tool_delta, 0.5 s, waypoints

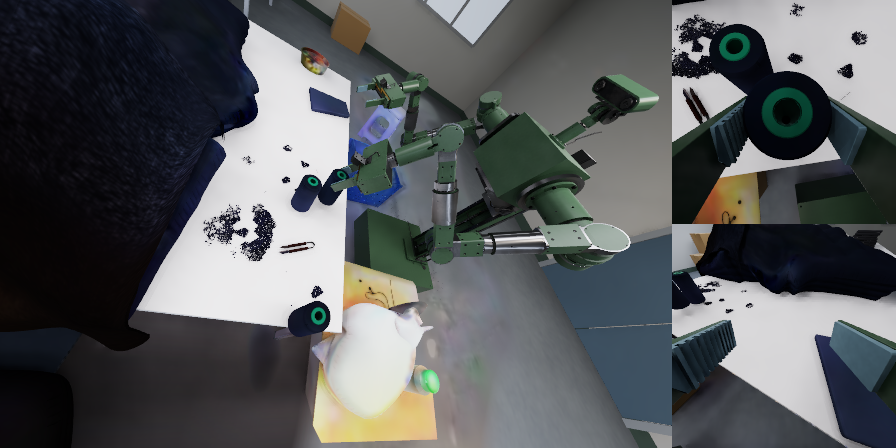R 290 324 886, -83 41 -36, -40 0 92, 86. L 191 372 413, -52 85 10, 21 1 98, 57. Base. Camera 495, 37 76 53, 90 -44 0

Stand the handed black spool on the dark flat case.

R496426592542512484500 L541640506468500550459 B500500500
